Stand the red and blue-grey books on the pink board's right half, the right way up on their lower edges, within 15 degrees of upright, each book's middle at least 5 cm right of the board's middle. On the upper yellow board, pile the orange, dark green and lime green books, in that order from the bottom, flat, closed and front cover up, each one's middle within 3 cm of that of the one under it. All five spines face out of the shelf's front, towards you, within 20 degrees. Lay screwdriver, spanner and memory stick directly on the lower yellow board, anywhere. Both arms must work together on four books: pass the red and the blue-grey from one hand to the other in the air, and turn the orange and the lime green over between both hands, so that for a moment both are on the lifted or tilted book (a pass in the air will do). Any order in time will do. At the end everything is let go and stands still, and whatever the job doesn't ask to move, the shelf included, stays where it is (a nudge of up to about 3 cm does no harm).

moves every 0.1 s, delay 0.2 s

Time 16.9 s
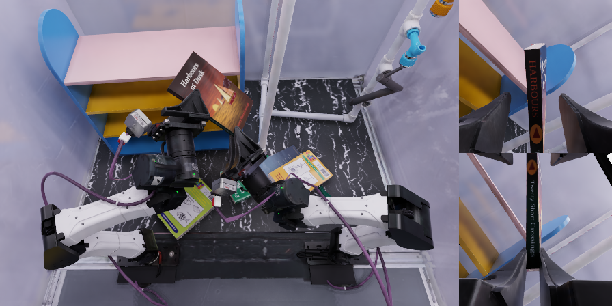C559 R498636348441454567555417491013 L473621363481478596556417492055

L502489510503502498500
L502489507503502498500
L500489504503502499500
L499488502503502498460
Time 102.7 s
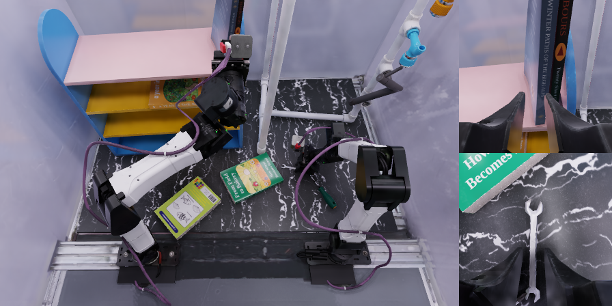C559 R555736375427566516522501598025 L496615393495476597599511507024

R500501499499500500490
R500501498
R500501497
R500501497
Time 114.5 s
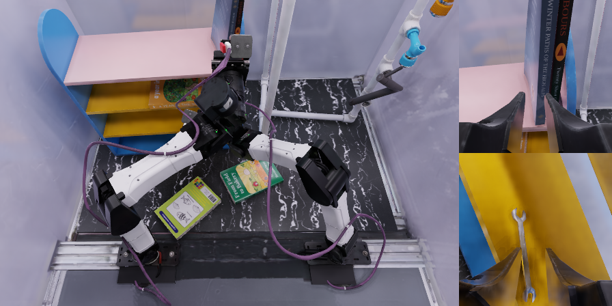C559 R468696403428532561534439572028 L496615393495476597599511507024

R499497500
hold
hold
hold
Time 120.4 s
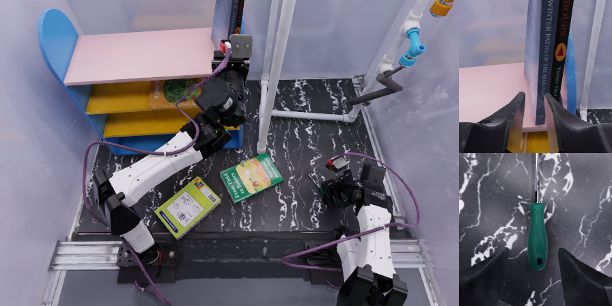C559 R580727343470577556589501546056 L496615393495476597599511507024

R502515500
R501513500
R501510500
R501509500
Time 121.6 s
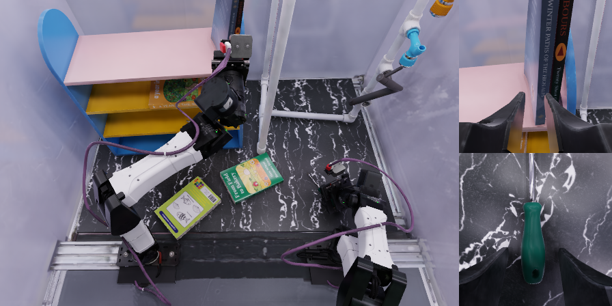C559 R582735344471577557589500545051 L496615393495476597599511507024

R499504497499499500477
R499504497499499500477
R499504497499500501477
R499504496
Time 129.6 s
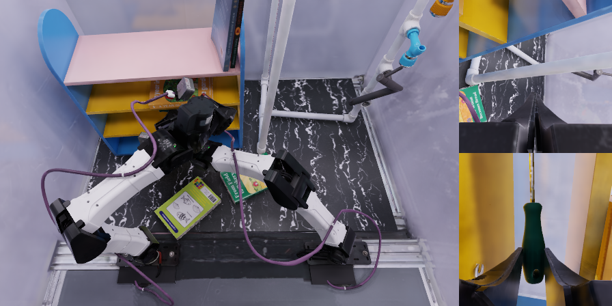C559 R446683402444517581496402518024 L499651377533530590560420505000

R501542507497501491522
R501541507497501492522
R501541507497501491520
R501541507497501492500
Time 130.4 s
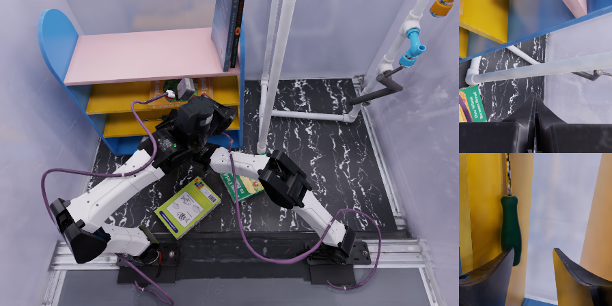C559 R445694404445523581489403520044 L499651377533530590560420505000

R501499499
R501499499
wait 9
R502499499
hold
hold
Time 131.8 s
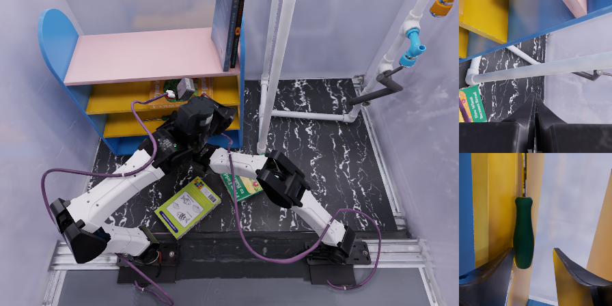C559 R445695404445524580488403521044 L499651377533530590560420505000

hold
hold
hold
hold
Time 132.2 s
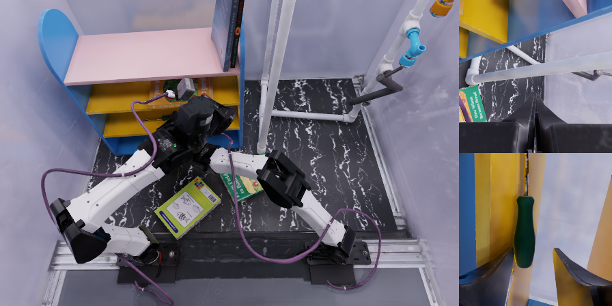C559 R446695404445525580487403521044 L499651377533530590560420505000

hold
R506497491
R512495481
R517493465
R517490454
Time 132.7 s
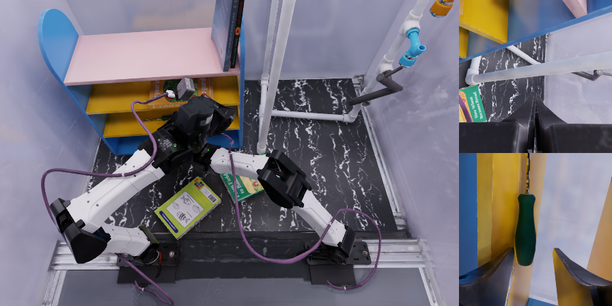C559 R448696403446526580486403522044 L499651377533530590560420505000

R524494451496503508500
R529497450490505513500
R543503464480509522500
R554505479472513529500
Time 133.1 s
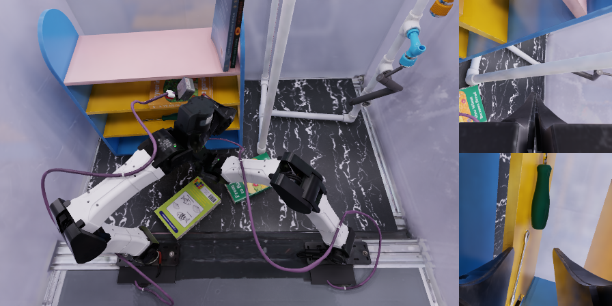C559 R458697389447531579484405527044 L499651377533530590560420505000

R560509487466515533460
R563516491462515533460
R563523490460514533469
R559529486458512532500
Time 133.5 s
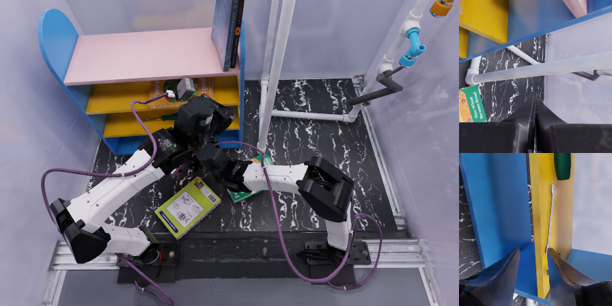C559 R478698383448539576513415552000 L499651377533530590560420505000

R556532483457510532500
R554531482457510532500
R553530481457509533500 L497525488494502505500
R551529479457508533500 L495551476488505510500
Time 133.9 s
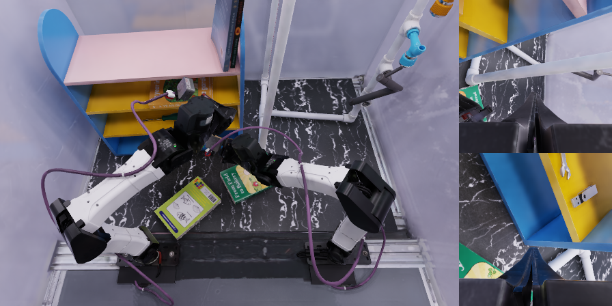C559 R502706381446551567544448574000 L499651377533530590560420505000

R549528478457507533500 L492574465482507514500
R548527477457506533500 L490578458480509514500
R547526476457505533500 L492574455480510513500
R547525475457504533500 L493572454480511512500
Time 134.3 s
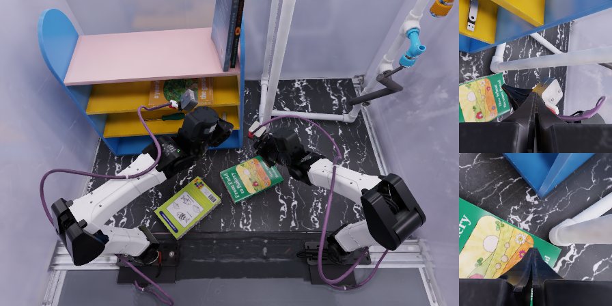C559 R522713378441556558564488576000 L497668372531545584569429513000

R545525474458503533500 L493573454480510512500
R544525473460502533500 L494575454480510512500
R525532475468498526500 L494575454480510512500
R508536477477495520500 L494574455480510512500
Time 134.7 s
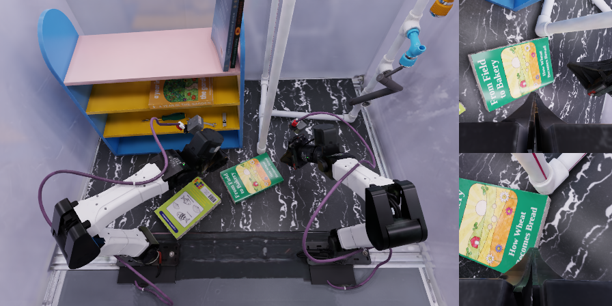C559 R546721375431555546571539559000 L493696358528568567582446520000

R491524482488492513500 L495573458481509512500
R487512488495492509500 L496574460481509512500
R490502497501494506500 L500560472487506507500
R492500501502495504500 L505546484493504502500
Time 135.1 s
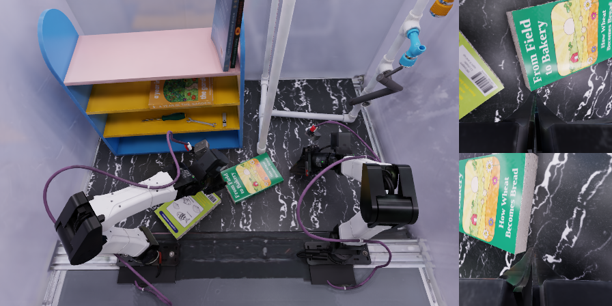C559 R550730369424554535564561547000 L488720345521585549591465521000

R493502500501495504500 L509522494498502497500
R493502500501495503500 L512506499501501495500
R495502501501496503500 L512497500502501495500
R497501502501497501500 L509496500502501497500
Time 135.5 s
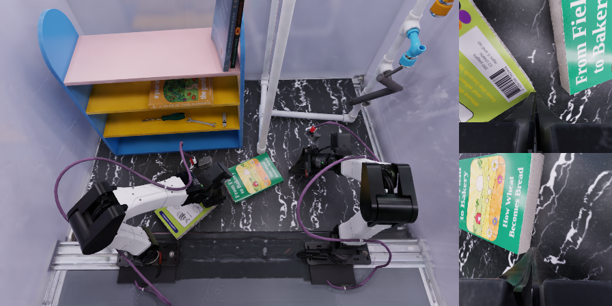C559 R549730369422552534562562548000 L487733341519589542593471521000

R498499502 L506498498
R499498503 L505498497
R499498503 L504498497
R499498503 L502499499
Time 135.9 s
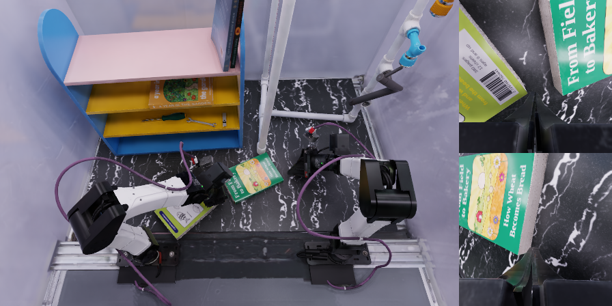C559 R548731369420550533560563550000 L489732341521588543593468520000

R500498503
R501498503
R501498503
hold
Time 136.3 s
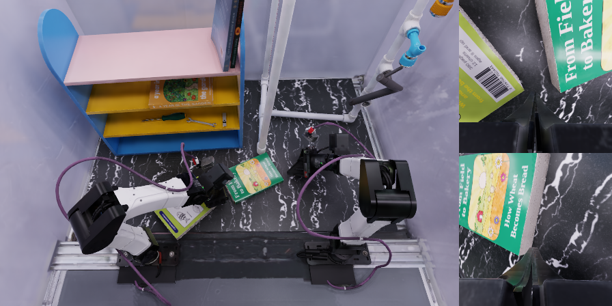C559 R548730369420550533560562551000 L489732341521588542593468520000

hold
hold
R501501499
R501502499
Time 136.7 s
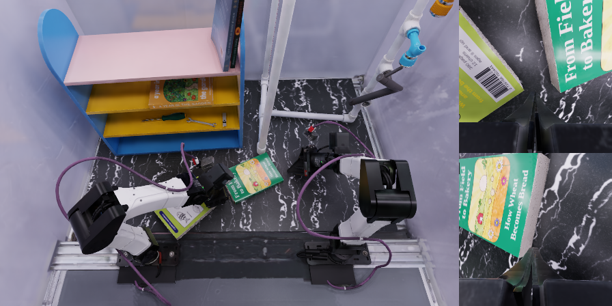C559 R548730370420550533560562551000 L489732341521588542593468520000

R501501499
R501501499
hold
hold
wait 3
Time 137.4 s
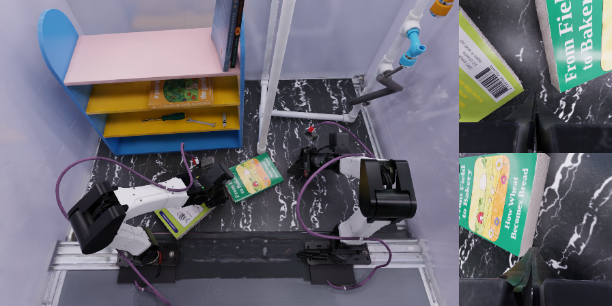C559 R548730369420550533560562551000 L489732341521588542593468520000

R498508500 L505507502500499500500
R496515500500499500500 L510514503500498500500
R492518498 L514518505
R489518496 L515518505
R487511493 L515510507
R488508492 L516503509
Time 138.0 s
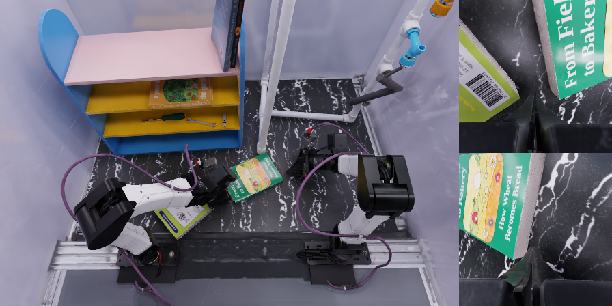C559 R546734370419551531559562552000 L492737341520589542593469521000

R490506492 L517498509
R491505493 L518496510502499497500
R492503490498501502500 L519491509502499495500
R494501488497500503500 L519488509503499493500
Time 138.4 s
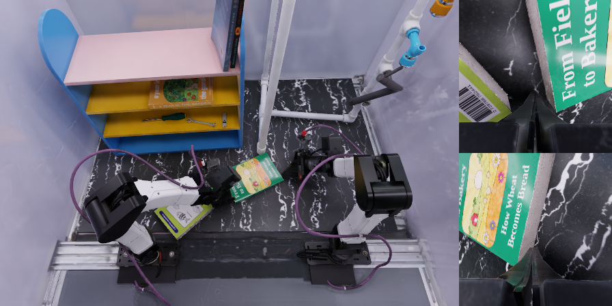C559 R543735368419550530558562553000 L494738343520589542593469522000

R496500489497500503500 L516488508503499493500
R495500487496499504500 L518487508503500492500
R494499485496498505500 L520485509504500491500
R494498484495497506500 L521483510504500490500
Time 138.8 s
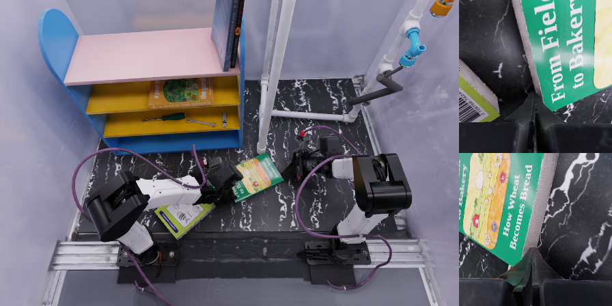C559 R542735368419550530558563552000 L496737344521588543592467522000

R493498482494497507500 L523481511505499488500
R492498481494496507500 L525479512505499487500
R492497479493496508500 L527477512506499486500
R491497479493496508500 L528476513506499485500
R492497479493496508500 L528476513506499486500
R492497479493496508500 L528476513506500486500
R492497479493496508500 L528476513506500486500
R491497479493496508500 L528476513506500486500
R491497479493496508500 L528476513506500486500
R492497479493496508500 L528476513506500486500
R492497481493496507500 L528477513506500486500
R491497481493496507500 L528477513506500486500
R491497482494496506500 L528477513506500486500
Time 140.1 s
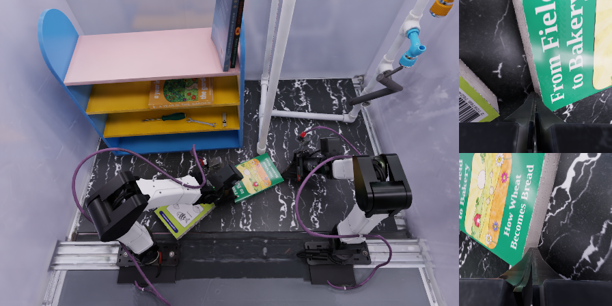C559 R542735367418549530557564552000 L496737344521588543592467522000

R491497482494496506500 L528477513506500486500
R489492478491495508500 L529472513506500485500
R487488475489494510500 L529468514506499485500
R487481474488494510500 L527462512506500486500
R488475475488495509500 L524456512505500487500
R489465480491495508500 L525448513505500487500
R489457487493495507500 L526442515505500486500
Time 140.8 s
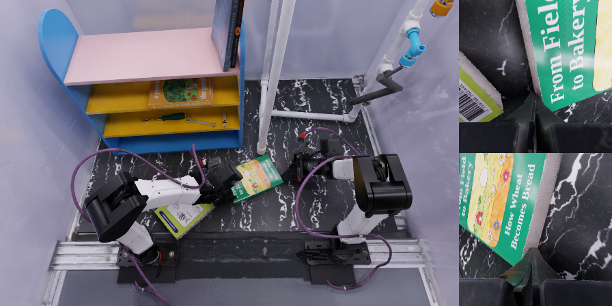C559 R541735365417549527556567549000 L495737343520588542592469523000

R489454489493496506500 L528439513504501485500
R490454487491496505500 L529438511503502484500
R491458480484497502500 L530440506496505482500
R492461476477497499500 L532442500490508479500
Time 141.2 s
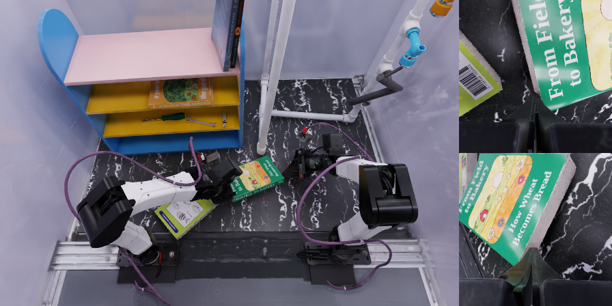C559 R541725364417549526555568547000 L494726343519589542592469523000

R492462478470497494500 L531444502482508474500
R491462480466497490500 L530445503477508471500
R489466484465496489500 L527449506475507470500
R489473484464497488500 L527454507475507471500
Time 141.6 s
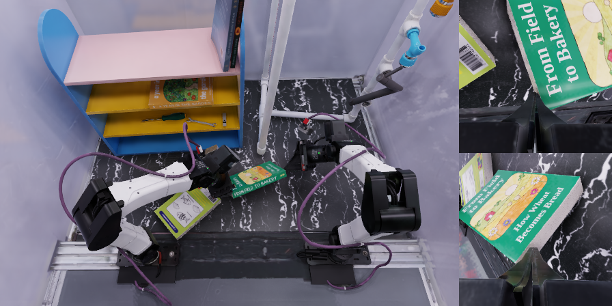C559 R541715364419556519558572538000 L495717342525592530590467527000

R488480491469497491500 L525466514480506474500
R485482500476497493500 L523474522484503477500
R486485500485497497500 L524477523493502479500
R487489496491498499500 L526477519499503481500
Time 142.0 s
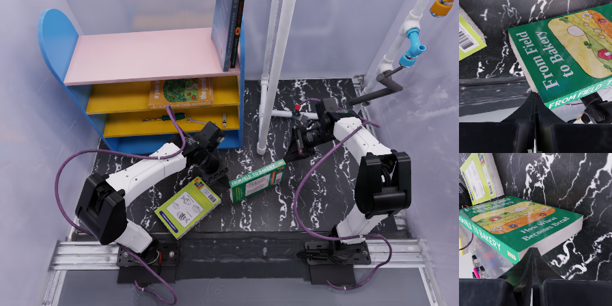C559 R540708368426567504566571523000 L494710345537592508584463538000

R491500487492499499500 L525486513503504484500
R493509485492499499500 L524495511503504486500
R493511484492499499500 L521500510503504488500
R493513483490499499500 L519503508501504489500
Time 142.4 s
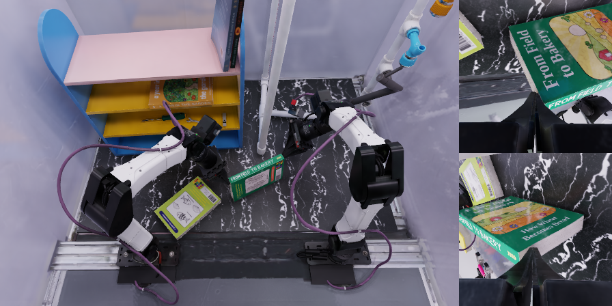C559 R540708372429570500569569521000 L494710347540591503582462542000

R491509486490499500500 L517501509501504489500
R488505491491499500500 L516497511501504488500
R486501496493499501500 L515494516501503488500
R484499500494498501500 L513493521501502488500
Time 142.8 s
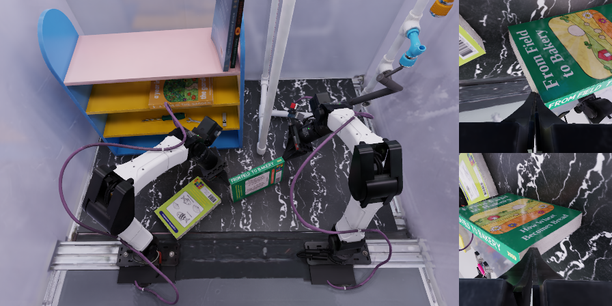C559 R540711370430572498570569518000 L494712347540592502583463541000

R484498499495497501500 L514493520502501488500
R486498497495497501500 L515492518503502489500
R488498493495498501500 L517492515503502490500
R489498491495498501500 L517492513503502490500
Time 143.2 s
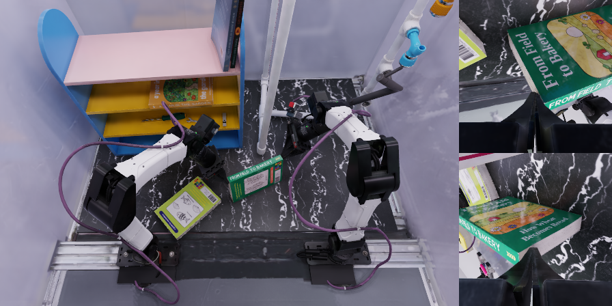C559 R539712373430572498570569517000 L493712349542591501582462542000

R489498491495498501500 L517492513503502490500
R489498491495498501500 L517492513503502490500
R489498491495498501500 L517492513503502490500
R489498491495498501500 L517492513503502490500
R490497488495498501500 L519492511503502490500
R491497486495498501500 L520491508503502490500
R492497484495498501500 L521491506503502490500
R493497481495498501500 L522491504503502490500
R495497479495498501500 L523491501503502490500
R495497477495498501500 L524491500503502490500
R495497478495498501500 L523491501503501490500
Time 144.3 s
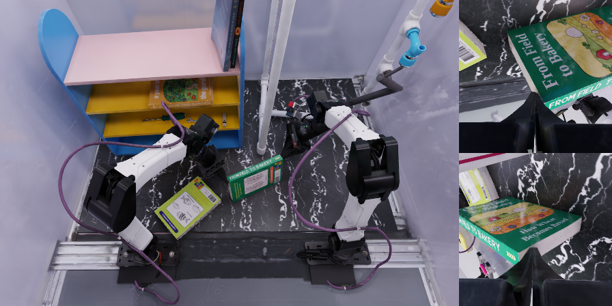C559 R539712372430572498570569517000 L493712349542591501582462542000

R494497480495498502500 L522491503503501490500
R493497482495497502500 L521491506503500490500
R493497483495497502500 L521492506503501490500
R492497483495497502500 L521492506503501490500
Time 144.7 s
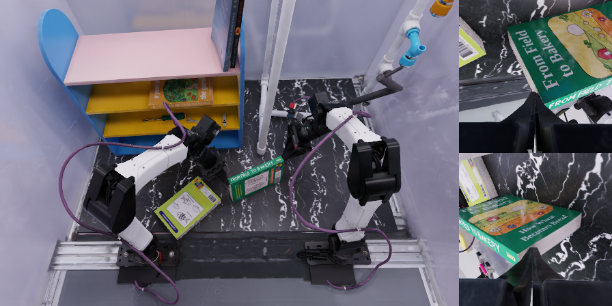C559 R540712371431572498571569517000 L494712348541591500583462541000

R492497483495497502500 L521492506503501490500
R492497483495497502500 L521492506503501490500
R492497483495497502500 L521492506503501490500
R494497481495497502500 L522491504503501490500
R495497478495497502500 L523491501503501490500
R496497475495497502500 L525491499503501490500
R497496474495498502500 L525491498503501489500
R495496477495498502500 L524491501503500489500
R494496480495498502500 L522491505503500489500
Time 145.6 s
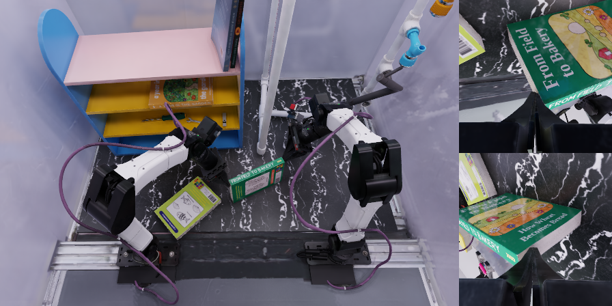C559 R540712369431572498571568517000 L494712346541591500583463541000

R493496483496497502500 L521491507504500489500
R493495484496497502500 L521491508504500489500
R493495484496497502500 L521491508504500489500
R493495484496498502500 L521491508504501489500
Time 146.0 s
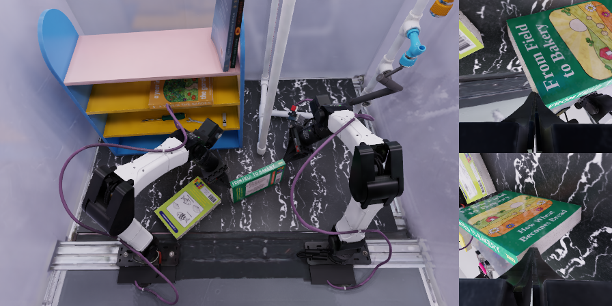C559 R541712369431572497571568517000 L495712345541591500583463541000

R493495484496498502500 L521491508504501489500
R493495484496498502500 L521491508504501489500
R495497488497498502500 L515494506503501492500
R497498492498499501500 L509496504502500495500
R500499497499500500500 L502498501501500497500
R504501501500500500500 L495500498500500500500
R512500505 L487500494
R521500509 L478500489
R530497518503502499500 L479492489503509500540
R539492529507504498500 L483486491505518502540
